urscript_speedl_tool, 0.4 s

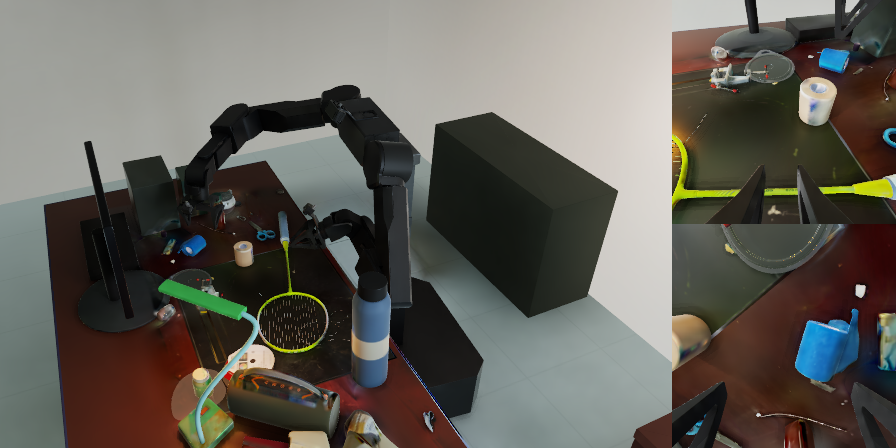R -427 1134 1658, -2 99 -16, -97 2 24, 89. L -129 1143 1573, -92 38 -10, -10 1 99, 22. Base. Camera 1252, 0 56 83, 100 0 0

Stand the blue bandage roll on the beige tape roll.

speedl(in_tool([-0.009, 0.089, 0.027, -0.01, -0.43, 0.09]), a=5) # right
rq_move(24) # right
speedl(in_tool([0.000, 0.000, 0.000, 0.00, 0.00, 0.00]), a=5) # left
rq_move(195) # left
set_base([0.000, 0.000, 0.000])
